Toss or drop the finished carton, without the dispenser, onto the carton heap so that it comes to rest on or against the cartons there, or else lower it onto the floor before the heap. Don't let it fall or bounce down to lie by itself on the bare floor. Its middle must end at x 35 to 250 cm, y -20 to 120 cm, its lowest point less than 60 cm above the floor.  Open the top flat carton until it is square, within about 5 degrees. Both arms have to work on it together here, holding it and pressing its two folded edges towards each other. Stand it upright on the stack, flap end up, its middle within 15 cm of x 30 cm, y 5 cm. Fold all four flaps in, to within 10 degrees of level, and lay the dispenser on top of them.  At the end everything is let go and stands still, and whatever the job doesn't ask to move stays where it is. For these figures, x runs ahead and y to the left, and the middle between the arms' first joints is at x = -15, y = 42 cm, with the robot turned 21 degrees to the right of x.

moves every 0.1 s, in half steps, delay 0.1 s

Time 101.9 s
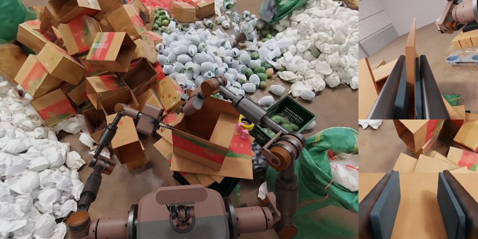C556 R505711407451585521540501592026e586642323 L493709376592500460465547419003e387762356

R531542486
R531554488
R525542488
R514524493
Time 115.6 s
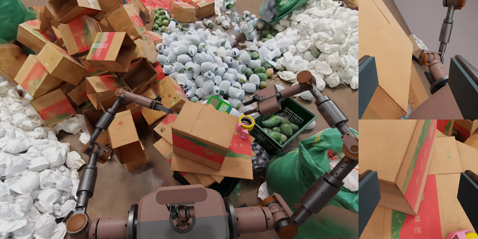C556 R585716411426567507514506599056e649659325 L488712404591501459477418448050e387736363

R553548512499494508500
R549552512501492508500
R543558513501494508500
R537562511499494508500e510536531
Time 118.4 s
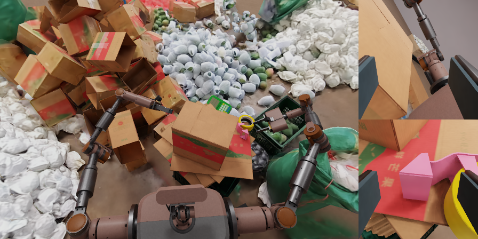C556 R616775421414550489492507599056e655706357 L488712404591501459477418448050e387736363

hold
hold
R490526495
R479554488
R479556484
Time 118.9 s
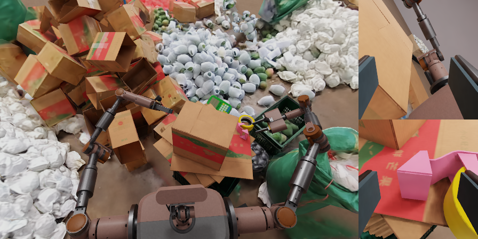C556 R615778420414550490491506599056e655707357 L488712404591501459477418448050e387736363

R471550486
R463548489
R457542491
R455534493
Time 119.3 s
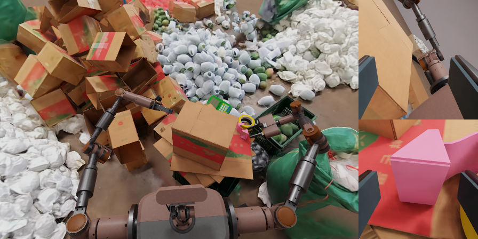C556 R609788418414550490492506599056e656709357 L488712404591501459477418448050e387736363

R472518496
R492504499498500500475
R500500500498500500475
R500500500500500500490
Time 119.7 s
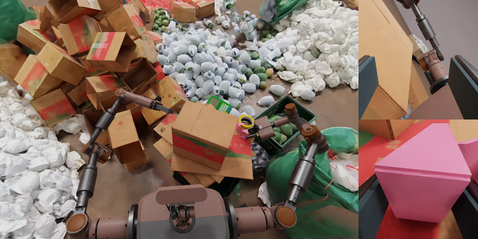C556 R604791417414550489491507599040e655709358 L488712404591501459477418448050e387736363

R500500500500500500492
R500500500500500500492
R500500500500500500492
hold
R500500500500500500472
hold
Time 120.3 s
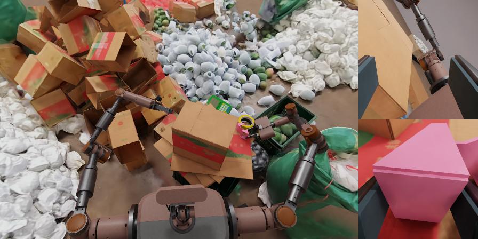C556 R604791417414550489491507599039e655709358 L488712404591501459477418448050e387736363

hold
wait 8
R502480500
R502458500
R502446502
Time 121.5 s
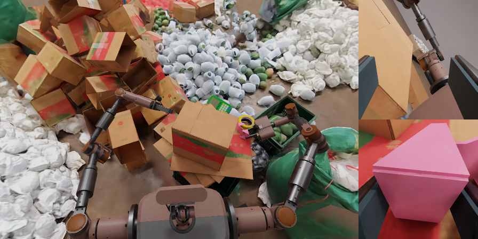C556 R604790417414550489492508599039e655708358 L488712404591501459477418448050e387736363

R500444502
R500466502
R502488500e494486500
Re494492502
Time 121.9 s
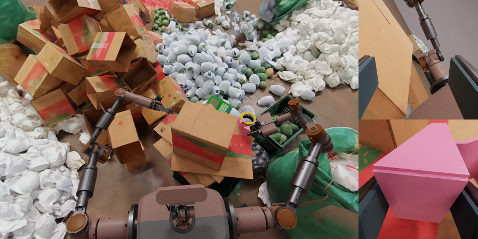C556 R604782417414550489492508599039e656703356 L488712404591501459477418448050e387736363

hold
hold
hold
hold
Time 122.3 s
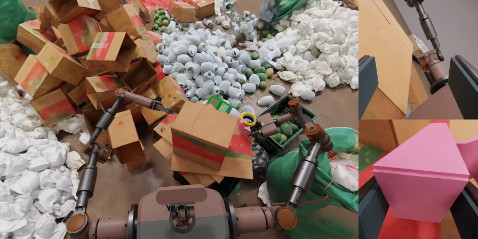C556 R605782417414550489492508599039e655702356 L488712404591501459477418448050e387736363

hold
R500454498
R502408496
R504384496
R506384496
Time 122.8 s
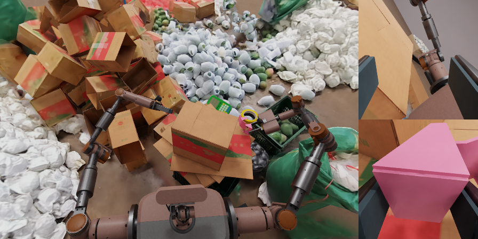C556 R604770416414550488492509599039e656696353 L488712404591501459477418448050e387736363

R504384496
R504384496
R504384496502502500490e488440473
R504384496e484444475
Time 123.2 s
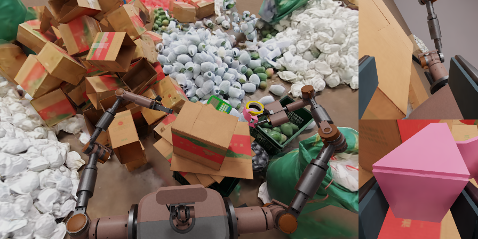C556 R606747415414550489492509599039e656685347 L488712404591501459477418448050e387736363

R504384496
R506386496
R493388492
R483390487
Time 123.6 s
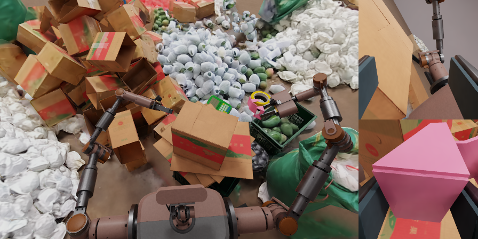C556 R606724414414550489493509599039e653676342 L488712404591501459477418448050e387736363

R456406477504502500490
R433422469
R427454465502502500490
R429480467502504500490e485452455
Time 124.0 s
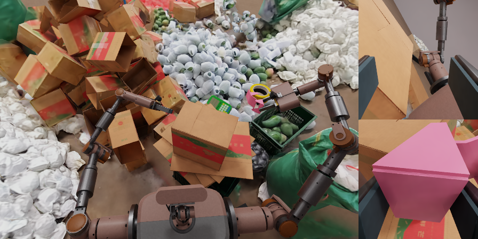C556 R597707409414550491494508600039e651666335 L488712404591501459477418448050e387736363

R433494469e483456459
R436500471
R434502471500502500490
R434502471
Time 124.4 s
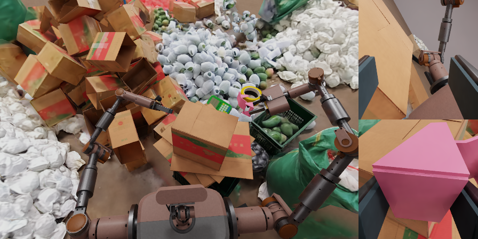C556 R583706403414550493496508600039e648659327 L488712404591501459477418448050e387736363

R434502471500504500490
R432504471
R433504469
R434502471500502500490e468470476
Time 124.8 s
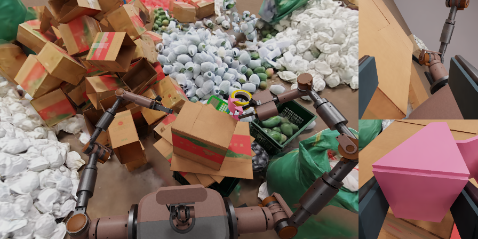C556 R569707397414550494498508600039e645654322 L488712404591501459477418448050e387736363

R432502471e466468476
R434504471500504500490
R434506471
R434504471500504500490
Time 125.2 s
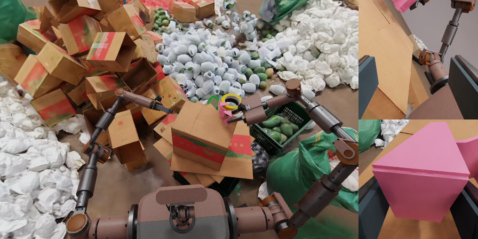C556 R556707392413550496500508600039e639648318 L488712404591501459477418448050e387736363

R434504471
R432504471
R432504471500502498490e459476483
R436504471e456476481
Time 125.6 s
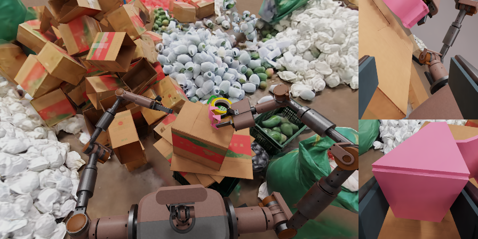C556 R544708387413550497502508600039e635645315 L488712404591501459477418448050e387736363

R461504483
R469508486500502500490
R467512486
R467512484
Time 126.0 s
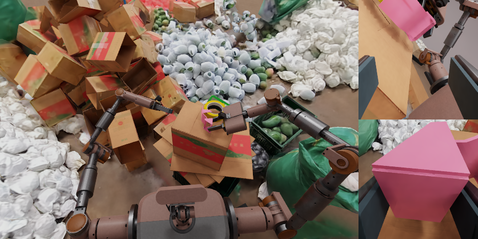C556 R533709382413550499503508600039e629642313 L488712404591501459477418448050e387736363

R471510488
R483506493
R494512498
R498516500
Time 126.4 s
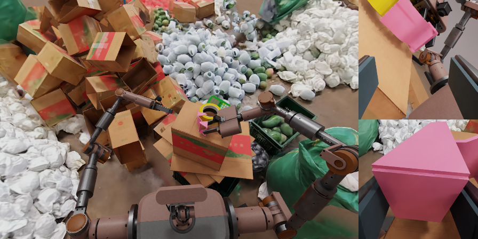C556 R528711380414550499503508600039e626641313 L488712404591501459477418448050e387736363

R500516500
R500512502
R500512502
R500510500
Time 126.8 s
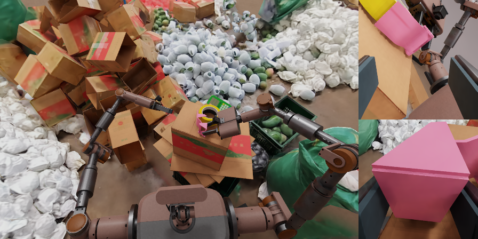C556 R528714380414550499503508600039e627642314 L488712404591501459477418448050e387736363

R500510500
R500510500
R500506500
hold
